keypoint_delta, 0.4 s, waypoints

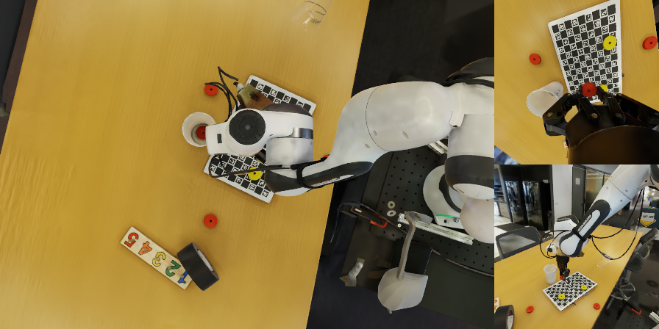R -8 1363 151, -2 100 2, 77 3 -64, 36. Camera 1473, 0 100 7, 100 0 0

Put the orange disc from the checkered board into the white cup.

R397439538514502490496499503
